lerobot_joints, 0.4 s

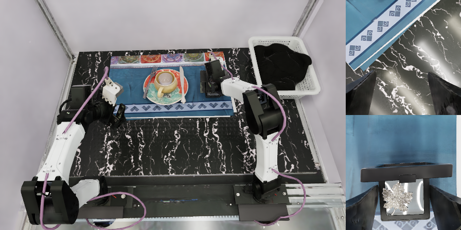R joints 20 120 81 -11 15 15, 489 -164 44, 67 -3 -74, -2 -100 3, 69. L joints 0 64 50 -35 29 28, 281 237 173, 58 -48 -66, -64 -77 1, 71. Camera -196 4 982, 50 2 -87, -1 -100 -3
{"right_j1.pos": 19.9, "right_j2.pos": 120.5, "right_j3.pos": 80.6, "right_j4.pos": -10.6, "right_j5.pos": 14.9, "right_j6.pos": 15.0, "right_grip.pos": 82, "left_j1.pos": 0.0, "left_j2.pos": 63.7, "left_j3.pos": 49.6, "left_j4.pos": -35.2, "left_j5.pos": 28.8, "left_j6.pos": 28.2, "left_grip.pos": 85}

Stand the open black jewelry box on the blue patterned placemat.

{"right_j1.pos": 19.4, "right_j2.pos": 125.4, "right_j3.pos": 84.5, "right_j4.pos": -7.3, "right_j5.pos": 13.3, "right_j6.pos": 13.5, "right_grip.pos": 68, "left_j1.pos": 0.0, "left_j2.pos": 63.7, "left_j3.pos": 49.6, "left_j4.pos": -35.2, "left_j5.pos": 28.8, "left_j6.pos": 28.2, "left_grip.pos": 84}
